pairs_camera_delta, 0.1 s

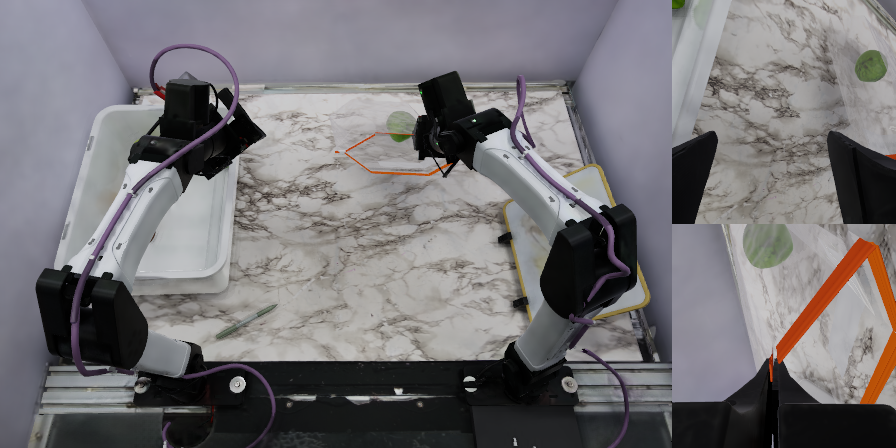R 165 -171 962, 7 -19 98, -5 98 19, 2. L -177 -148 925, 16 -34 93, 77 -54 -33, 84. Camera 970, -2 -50 -87

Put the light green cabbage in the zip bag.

R: position x=+0 y=+0 z=+0 rotation rx=-0.1 ry=+0.0 rz=+0.0 grip=-2 | L: position x=-58 y=+4 z=+17 rotation rx=-4.1 ry=-5.7 rz=+21.6 grip=+5
